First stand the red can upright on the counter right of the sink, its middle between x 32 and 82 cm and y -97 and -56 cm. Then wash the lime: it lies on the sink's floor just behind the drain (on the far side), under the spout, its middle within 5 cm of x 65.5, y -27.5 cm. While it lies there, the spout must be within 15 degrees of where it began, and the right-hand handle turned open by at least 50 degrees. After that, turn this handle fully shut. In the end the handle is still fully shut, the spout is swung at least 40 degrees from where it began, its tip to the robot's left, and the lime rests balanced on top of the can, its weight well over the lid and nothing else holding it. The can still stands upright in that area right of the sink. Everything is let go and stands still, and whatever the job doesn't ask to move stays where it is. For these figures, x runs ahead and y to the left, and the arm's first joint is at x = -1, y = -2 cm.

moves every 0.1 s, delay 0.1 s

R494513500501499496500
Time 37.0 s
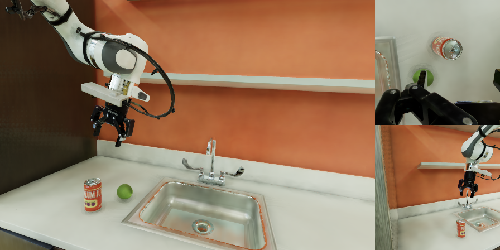C509 R434545400471596497408473527083e422441293

R487527501501497492500
R483536502502497488500
R480543502502496486500
R480541502502497485500
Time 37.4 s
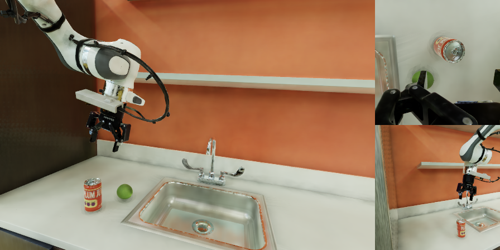C509 R431552400477597497405478524083e421441294

R483537502502497487500
R487531502502498488500
R491525502502499490500
R493520503502499492500
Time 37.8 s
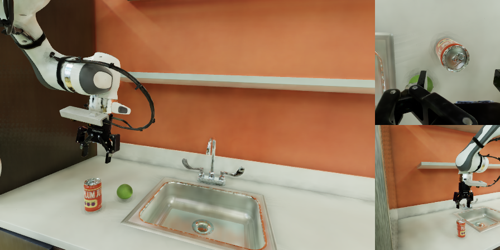C509 R425563400489599498403490520083e419441297

R494515503502500493500
R495512503502500494500
R496510503502500495500
R496510503502500495500
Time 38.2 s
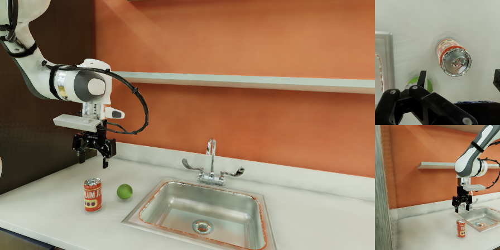C509 R423568400495600498402495518083e419441299

R496510503502500495500
R496509503501500496500
R497507502501500497500
R498505503501500497500
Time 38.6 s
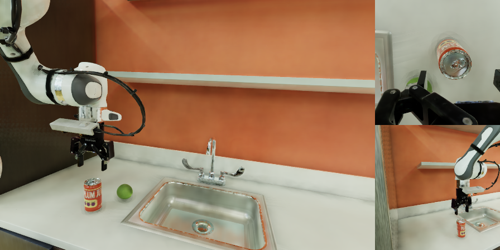C509 R422570400498600498402498518083e419441300

R499503503502501497500
R499502503
R499501502
R499501502
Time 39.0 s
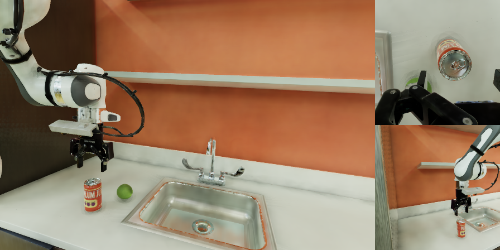C509 R422571400499600499402499518083e419441301

hold
hold
hold
hold
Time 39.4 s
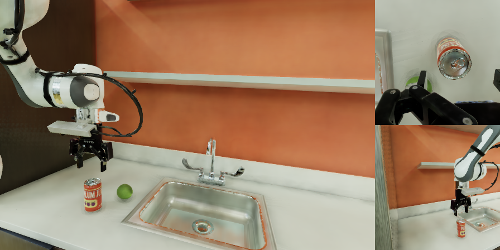C509 R422572401500600500402500518083e418441301

hold
hold
R501513500
R501525501
R501533501
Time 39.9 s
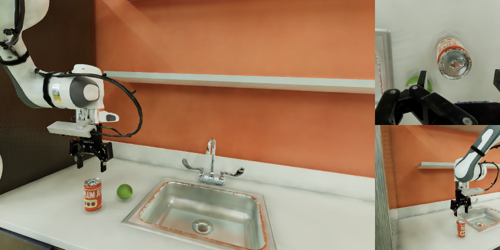C509 R422572401500600500402500518083e418441301

R500534501
R500525502
R500520502
R501515503
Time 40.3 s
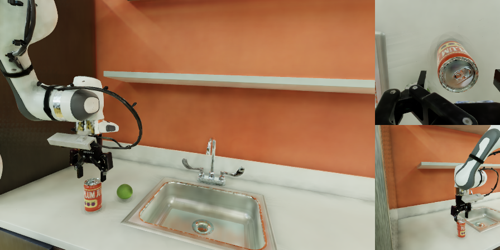C509 R422581400500600500402500518083e419442308

R501514503
R501513502
R502512502
R502512501
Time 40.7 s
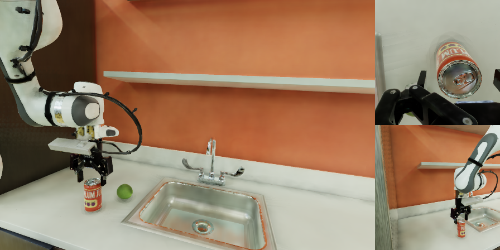C509 R421585401500600500402500518083e420443312

R502512501
R502511501
R502508501
R502505501
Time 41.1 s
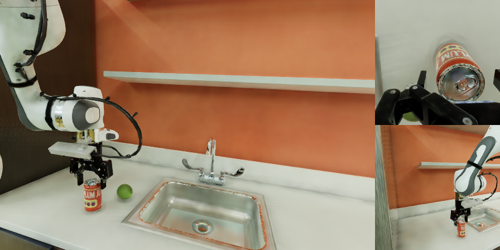C509 R421588401500600500402500518083e420443315

R503503501
R503501502
R503501502
R503500502
R503500502
R503500502
R502500502
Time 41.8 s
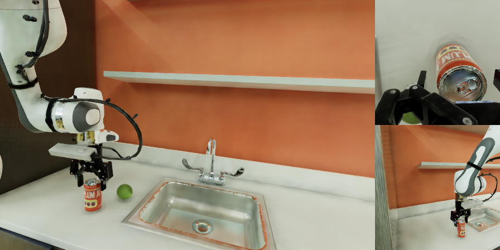C509 R422589401500600500402500518083e421444316

hold
hold
hold
hold
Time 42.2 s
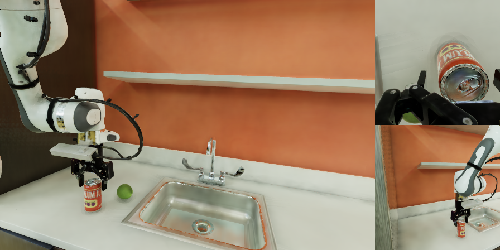C509 R422589401500600500402500519083e421444316

hold
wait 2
R500500499499499500460
R500500499499499500460
R500500499499499500460
